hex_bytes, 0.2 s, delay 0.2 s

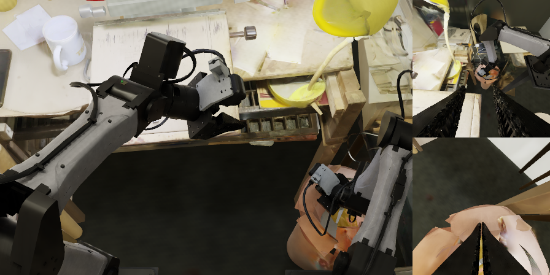R 304 1173 438, -33 80 50, 67 -17 72, 5. L 39 663 394, 83 54 13, 13 3 -99, 49. Camera 854, -2 89 46, 100 2 0

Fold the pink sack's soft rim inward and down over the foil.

8148057EA800800800F2980080080080080080077D
